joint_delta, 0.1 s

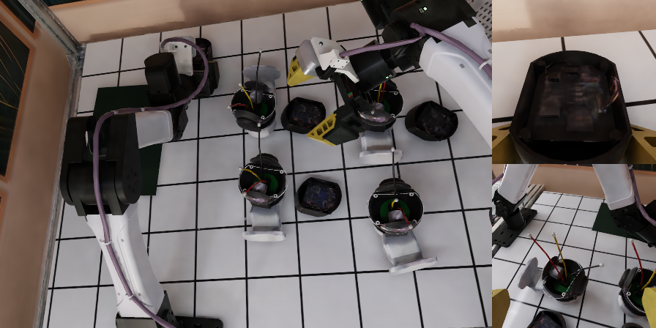R joints 29 124 125 -73 -64 -70, 332 47 255, -31 85 -42, 94 34 -1, 91. L joints 3 129 70 29 4 2, 572 321 19, 86 -3 -51, -3 -100 0, 60. Camera -10 -20 877, 36 22 -91, 8 -98 -20

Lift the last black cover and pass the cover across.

R500500500500500500501 L501482497504501499481
